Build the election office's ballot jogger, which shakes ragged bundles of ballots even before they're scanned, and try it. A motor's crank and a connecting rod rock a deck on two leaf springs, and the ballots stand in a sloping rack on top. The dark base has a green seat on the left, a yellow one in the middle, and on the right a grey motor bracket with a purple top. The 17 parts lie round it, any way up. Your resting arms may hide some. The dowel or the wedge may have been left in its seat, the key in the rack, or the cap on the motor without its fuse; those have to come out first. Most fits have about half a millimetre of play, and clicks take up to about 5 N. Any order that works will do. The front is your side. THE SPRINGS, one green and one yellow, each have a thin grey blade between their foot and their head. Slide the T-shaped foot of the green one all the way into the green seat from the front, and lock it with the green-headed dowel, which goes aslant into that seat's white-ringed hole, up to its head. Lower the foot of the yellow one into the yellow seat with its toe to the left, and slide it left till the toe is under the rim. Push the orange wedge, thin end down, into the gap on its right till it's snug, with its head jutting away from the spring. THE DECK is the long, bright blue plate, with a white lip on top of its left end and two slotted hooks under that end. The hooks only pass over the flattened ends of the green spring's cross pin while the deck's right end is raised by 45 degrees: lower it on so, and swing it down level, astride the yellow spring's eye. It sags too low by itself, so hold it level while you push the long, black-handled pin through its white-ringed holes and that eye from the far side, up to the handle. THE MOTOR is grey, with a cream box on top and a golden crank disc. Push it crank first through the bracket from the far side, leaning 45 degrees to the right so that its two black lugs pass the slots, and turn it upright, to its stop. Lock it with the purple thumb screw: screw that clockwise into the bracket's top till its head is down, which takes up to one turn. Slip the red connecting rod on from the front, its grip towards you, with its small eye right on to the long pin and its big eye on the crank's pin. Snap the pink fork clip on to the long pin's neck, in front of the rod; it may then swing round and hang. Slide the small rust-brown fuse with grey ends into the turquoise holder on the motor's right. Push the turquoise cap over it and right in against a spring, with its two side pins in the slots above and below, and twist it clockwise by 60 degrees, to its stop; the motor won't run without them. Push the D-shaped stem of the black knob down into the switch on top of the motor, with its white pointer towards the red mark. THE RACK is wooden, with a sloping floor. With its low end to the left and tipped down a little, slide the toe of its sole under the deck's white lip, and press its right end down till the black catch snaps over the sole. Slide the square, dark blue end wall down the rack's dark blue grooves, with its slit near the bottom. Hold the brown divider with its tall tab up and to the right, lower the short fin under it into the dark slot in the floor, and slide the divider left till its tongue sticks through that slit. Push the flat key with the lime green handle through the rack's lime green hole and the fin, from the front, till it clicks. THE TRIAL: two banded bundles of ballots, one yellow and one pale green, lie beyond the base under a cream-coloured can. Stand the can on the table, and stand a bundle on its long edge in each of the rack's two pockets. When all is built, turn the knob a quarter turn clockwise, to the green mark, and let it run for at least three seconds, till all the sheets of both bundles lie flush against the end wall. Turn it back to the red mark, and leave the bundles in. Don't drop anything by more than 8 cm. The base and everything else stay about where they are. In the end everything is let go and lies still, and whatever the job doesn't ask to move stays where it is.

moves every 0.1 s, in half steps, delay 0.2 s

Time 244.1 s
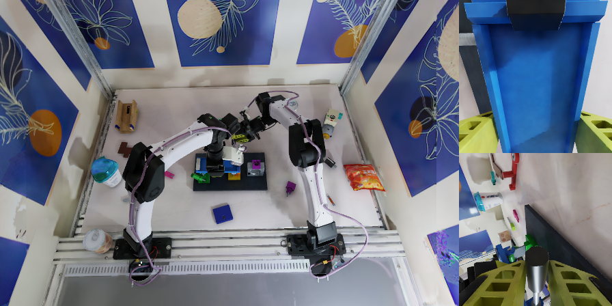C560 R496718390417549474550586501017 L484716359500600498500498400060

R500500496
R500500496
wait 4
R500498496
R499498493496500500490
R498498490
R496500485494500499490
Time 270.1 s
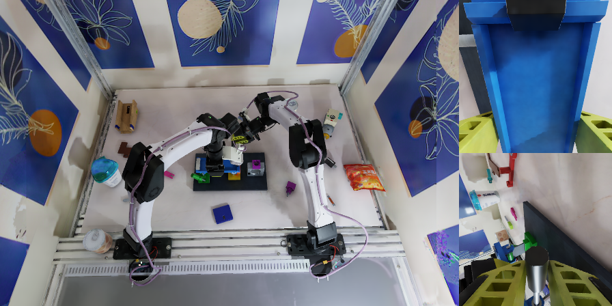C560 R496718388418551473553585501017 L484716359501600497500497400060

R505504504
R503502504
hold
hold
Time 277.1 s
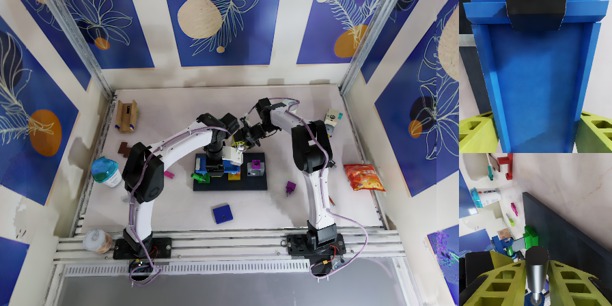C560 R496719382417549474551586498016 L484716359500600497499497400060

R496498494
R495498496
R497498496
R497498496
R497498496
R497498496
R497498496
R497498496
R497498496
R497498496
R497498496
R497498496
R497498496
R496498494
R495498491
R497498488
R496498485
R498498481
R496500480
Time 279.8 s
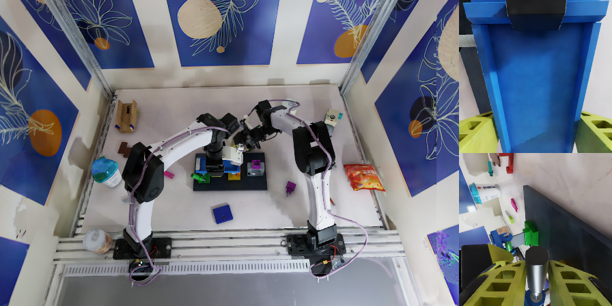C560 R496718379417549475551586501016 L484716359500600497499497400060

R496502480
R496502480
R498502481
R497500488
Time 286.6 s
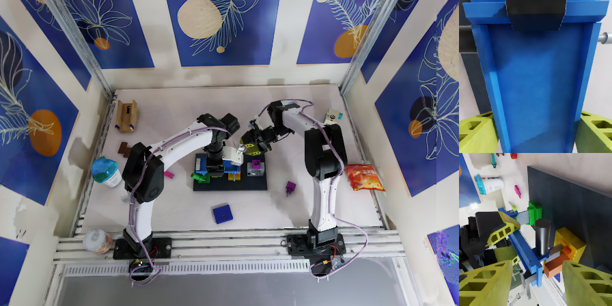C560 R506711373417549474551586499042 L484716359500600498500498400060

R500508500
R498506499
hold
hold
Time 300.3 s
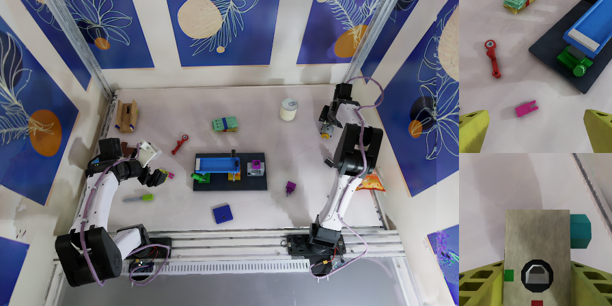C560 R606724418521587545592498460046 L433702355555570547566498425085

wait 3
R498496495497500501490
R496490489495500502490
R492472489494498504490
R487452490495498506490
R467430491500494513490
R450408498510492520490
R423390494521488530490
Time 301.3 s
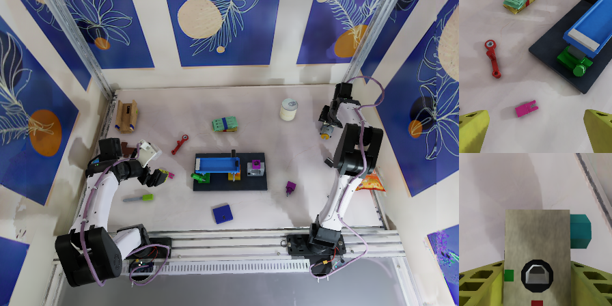C560 R605723417519588543592499461046 L433702355555570547566498425085

R398370487530484539490
R412374489531488532490
R413368492532490531490
R416374495532490531490
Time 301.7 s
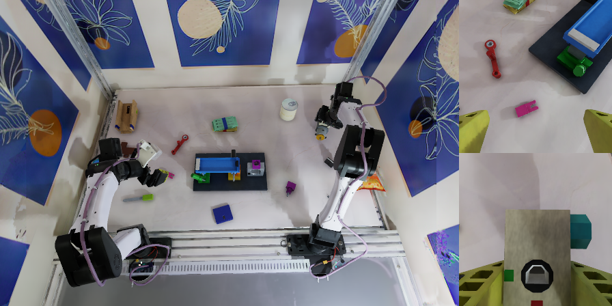C560 R596720414505590544593512466046 L433702355555570547566498425085

R417384489529490532490
R407386487531490532490
R400384488536490532490
R410388495535490530490
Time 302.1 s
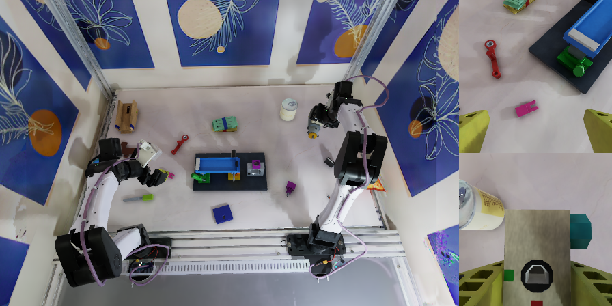C560 R586713411491587549592526472046 L433702355555570547566498425085

R406396502537490529490
R405406508540492528490
R407416505539492525490
R403422503536492526490
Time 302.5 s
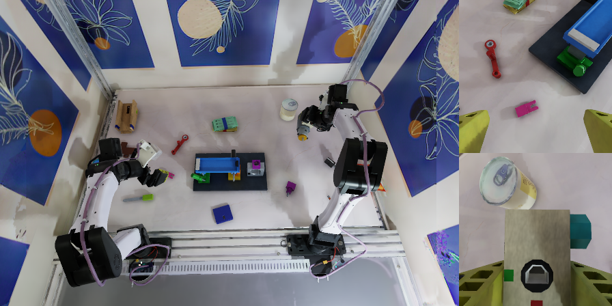C560 R573710407478583551589539477046 L433702355555570547566498425085

R402420506535492528490
R402420506535492528490
R425414513535494523490
R425414513533494524490
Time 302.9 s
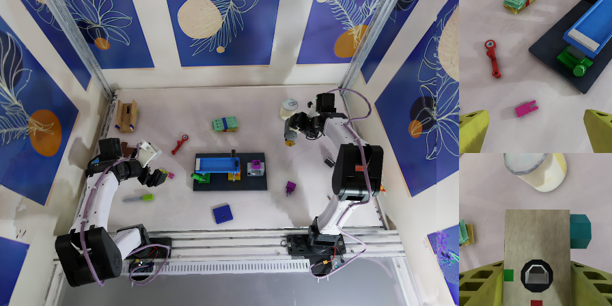C560 R560713402468579551586547481046 L433702355555570547566498425085

R421416511532492526490
R407422505533490529490
R420418506530490525490
R418420505529490527490
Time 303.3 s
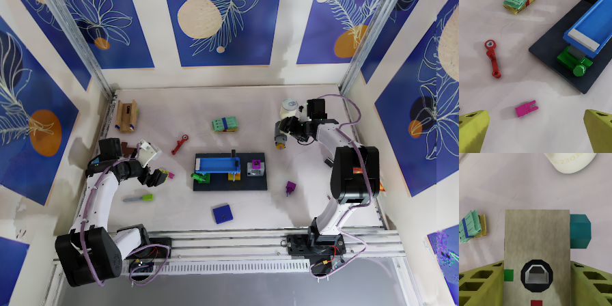C560 R550715399461576551583554484046 L433702355555570547566498425085

R414416508531490528490
R403422503532488531490
R420420506529490527490
R423428508527490526490
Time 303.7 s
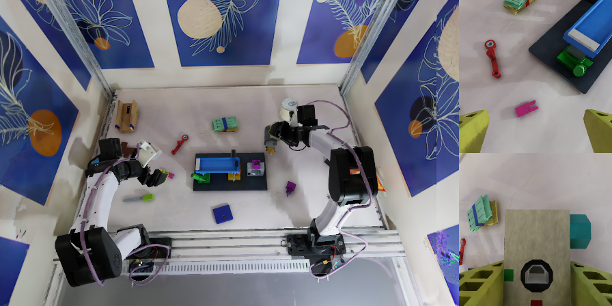C560 R539718396453573549580559488046 L433702355555570547566498425085

R432434512528490524490
R431444509528490524490
R441456503523490522490
R455460505520494518490
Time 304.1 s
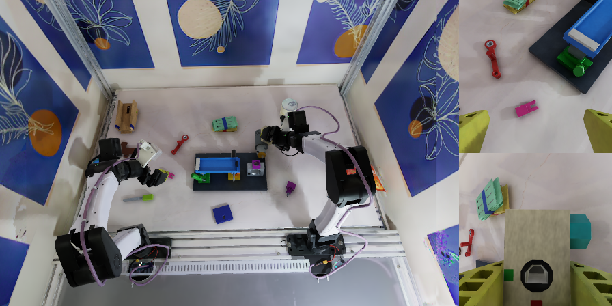C560 R530720392447570548576564492046 L433702355555570547566498425085

R467462509519496516490
R472464511518496513490
R475466506515496511490
R478470500513496510490
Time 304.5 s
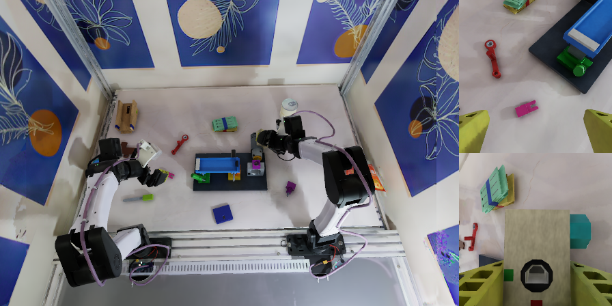C560 R526722390443567548574567495046 L433702355555570547566498425085

R478474494509496509490
R480476491507496508490
R482480487506496507490
R482482482504496506490
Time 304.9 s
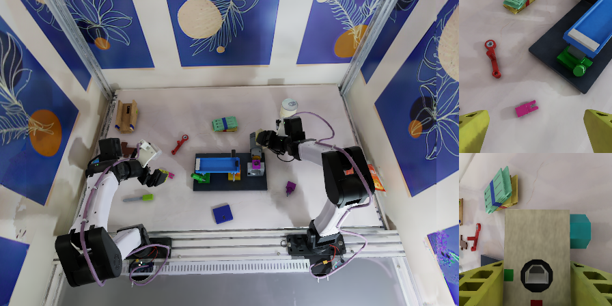C560 R526722390442565549573568497046 L433702355555570547566498425085

R484482483503496504490
R484482483
R484482483
R484482483
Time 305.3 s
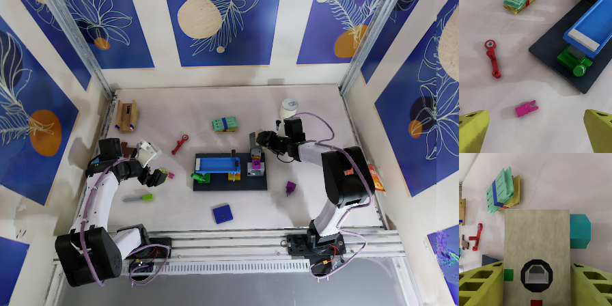C560 R526722390441563550572569498046 L433702355555570547566498425085

R485482484
R487482485
R490482489
R494482493
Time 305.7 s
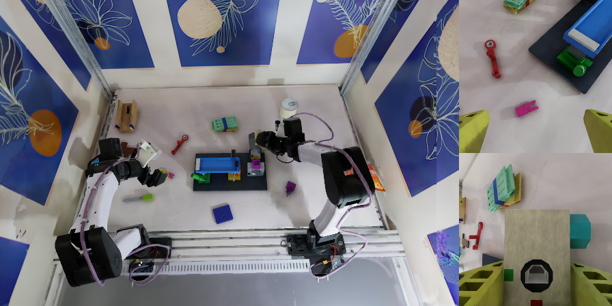C560 R525722389440563549572569498046 L433702355555570547566498425085

R500482500
R500482504
R500484509505502503490
R499484511507502503490
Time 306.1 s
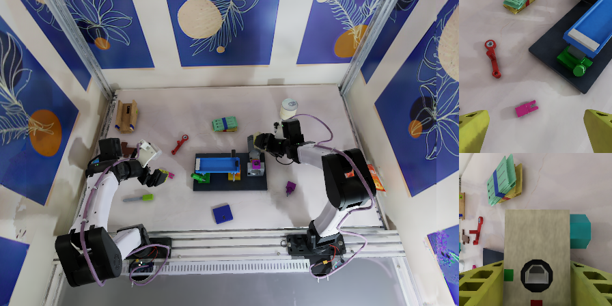C560 R524722387440565547572569498046 L433702355555570547566498425085

R498484513507502503490
R498484513507502503490
R498484513507500503490
R498484513507500503490
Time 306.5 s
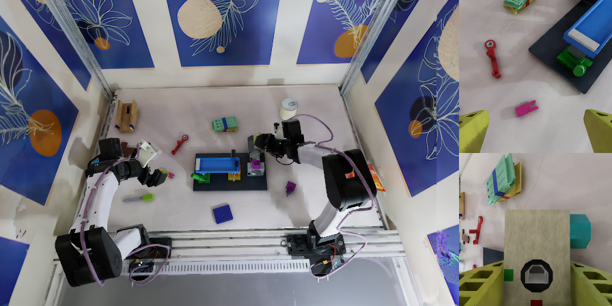C560 R524722386440565547572569497046 L433702355555570547566498425085

R498484513507500503490
R498486513507500503490
R499488511505500503490
R500490509
R499492506
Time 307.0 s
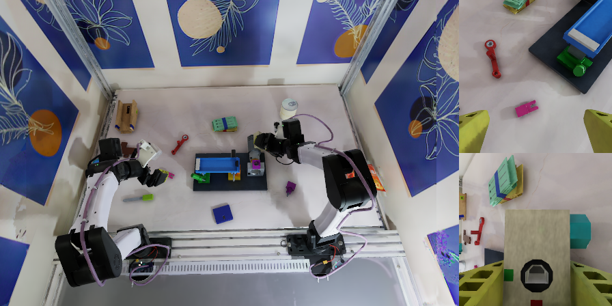C560 R523721387440564548572569498046 L433702355555570547566498425085

R498494504
R496494503
R497494501
R498494499
R498494495
R498496490502498501490
R499500488
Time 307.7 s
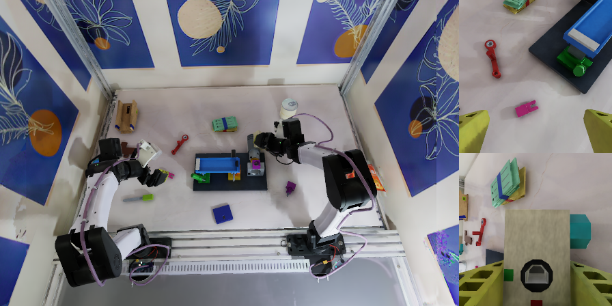C560 R523720387440563549572570499046 L433702355555570547566498425085

R502506487
R502514486
R503518484
R503518484
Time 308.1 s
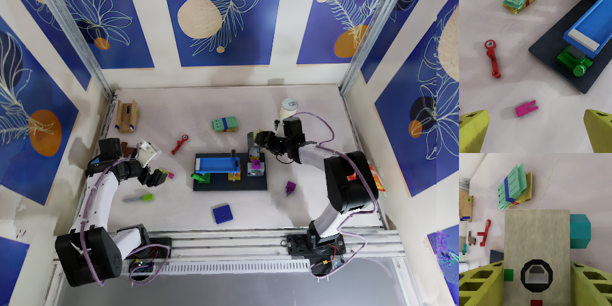C560 R523718388439561550571570501046 L433702355555570547566498425085

R502518486
R502516486
R503514488
R503510493
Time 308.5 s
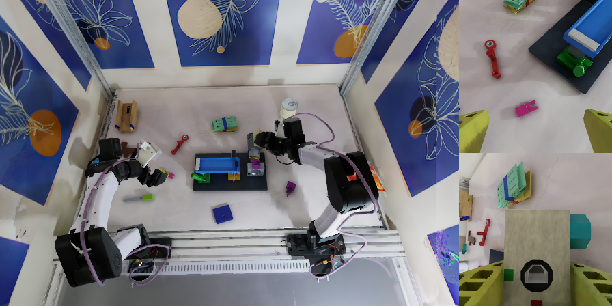C560 R523719387439561550571570500046 L433702355555570547566498425085

R501504498
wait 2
R500502496
R501502494
R500500491
R499498493
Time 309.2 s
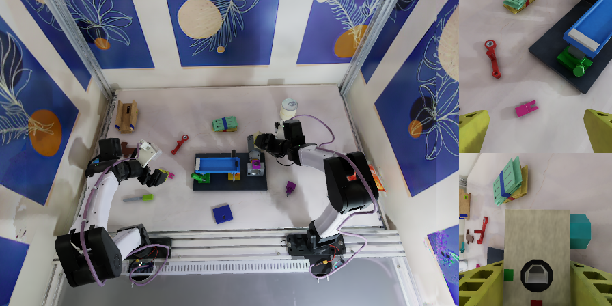C560 R524720386439562549571570500046 L433702355555570547566498425085

R500498496
hold
hold
hold
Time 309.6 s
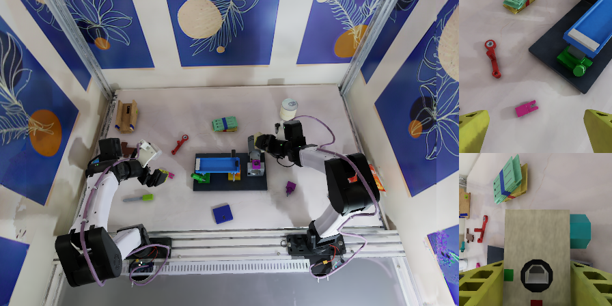C560 R524720385439562549571570500046 L433702355555570547566498425085

hold
R498500499
R497500496
R498500495
R497500492
R497500492
R495498491
R494498493
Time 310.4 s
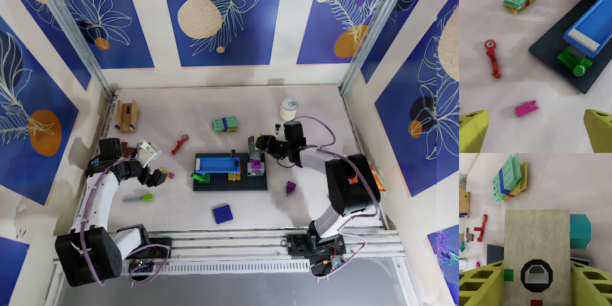C560 R524720384439562549571570500046 L433702355555570547566498425085

R496500494
R498500495
R497502496
R497500496
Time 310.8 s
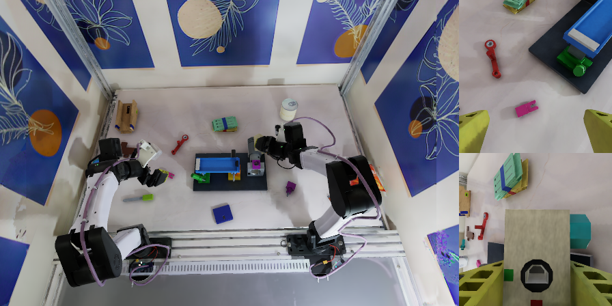C560 R524720382439562549571570500046 L433702355555570547566498425085

R497500496
R497498496
hold
R496498498
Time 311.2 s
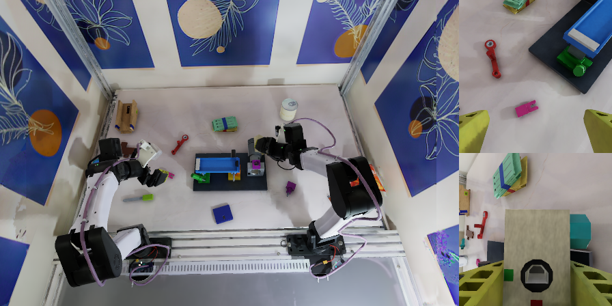C560 R524720381439562548571570500046 L433702355555570547566498425085

hold
R499502497
R499500497
hold
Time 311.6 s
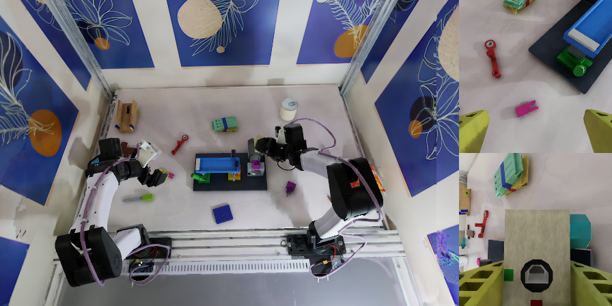C560 R524720381438562548571570500046 L433702355555570547566498425085

R498500499
R498500499
R497502496
hold
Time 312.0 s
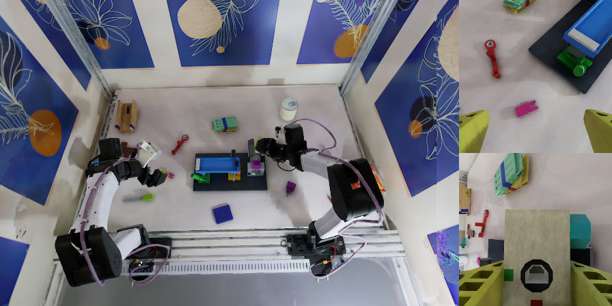C560 R524720380438562548571570500046 L433702355555570547566498425085

R499500497
R499500497
hold
R499500497
